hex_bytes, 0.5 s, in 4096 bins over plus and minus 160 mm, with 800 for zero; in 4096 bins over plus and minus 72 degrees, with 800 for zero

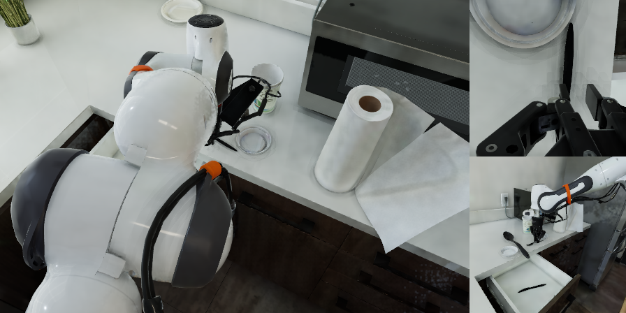R -61 768 606, -1 100 -4, -52 -4 -85, 25. Camera 794, 0 82 58, 100 0 0

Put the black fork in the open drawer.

8027FB8157FE7FE805BD8
